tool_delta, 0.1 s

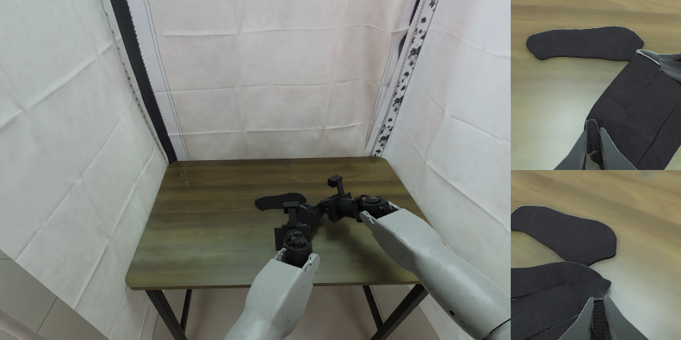R 228 656 602, -51 56 65, 82 7 57, 9. L 104 656 500, 2 57 82, 100 -7 3, 10. Base. Camera 720, 0 64 77, 100 1 0

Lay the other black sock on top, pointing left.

R502504500496499502491 L509495504497500502490 B500500500
